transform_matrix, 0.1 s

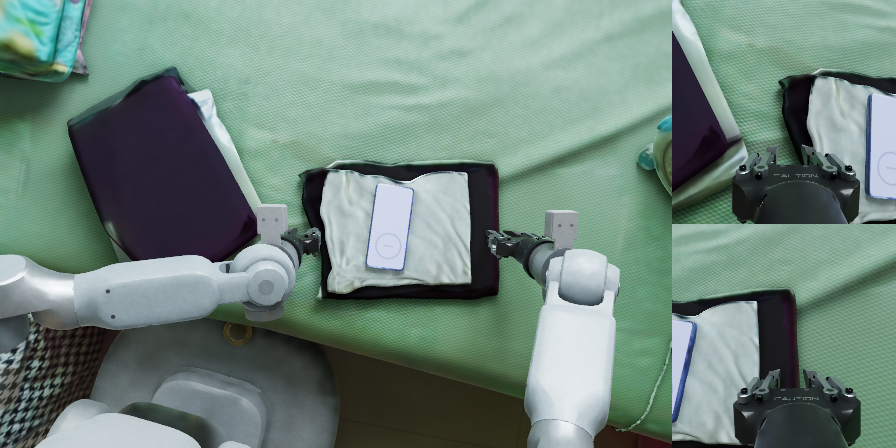R 487 -445 21, 21 23 -95, 26 -95 -17, 34. L 390 -95 29, 29 -8 -95, 27 -95 17, 35. Camera 371 -163 1208, 4 1 -100, 28 -96 0
right matrix: 0.942 0.263 0.208 0.487 0.213 -0.949 0.232 -0.445 0.258 -0.174 -0.950 0.021; gripper: 0.034
left matrix: 0.916 0.274 0.293 0.390 0.310 -0.947 -0.084 -0.095 0.255 0.168 -0.952 0.029; gripper: 0.035

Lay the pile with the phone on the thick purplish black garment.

right matrix: 0.942 0.265 0.205 0.487 0.217 -0.949 0.228 -0.446 0.255 -0.171 -0.952 0.016
left matrix: 0.917 0.272 0.293 0.389 0.308 -0.948 -0.085 -0.095 0.254 0.168 -0.952 0.024; gripper: 0.034
